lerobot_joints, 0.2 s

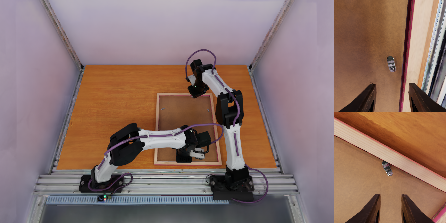R joints 16 137 121 -66 1 -12, 480 -168 59, 13 3 -99, 46 -88 4, 21. L joints -73 121 92 -62 0 16, 118 -74 48, 0 2 -100, -100 -1 0, 35. Camera -163 4 967, 51 -1 -86, 0 -100 1
{"right_j1.pos": 16.0, "right_j2.pos": 136.9, "right_j3.pos": 120.6, "right_j4.pos": -65.6, "right_j5.pos": 0.6, "right_j6.pos": -12.0, "right_grip.pos": 22, "left_j1.pos": -73.0, "left_j2.pos": 121.4, "left_j3.pos": 92.0, "left_j4.pos": -61.8, "left_j5.pos": -0.5, "left_j6.pos": 16.4, "left_grip.pos": 38}

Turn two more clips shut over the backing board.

{"right_j1.pos": 16.7, "right_j2.pos": 140.1, "right_j3.pos": 127.5, "right_j4.pos": -69.3, "right_j5.pos": -0.6, "right_j6.pos": -8.7, "right_grip.pos": 24, "left_j1.pos": -74.3, "left_j2.pos": 122.0, "left_j3.pos": 95.5, "left_j4.pos": -63.9, "left_j5.pos": -0.7, "left_j6.pos": 15.6, "left_grip.pos": 39}
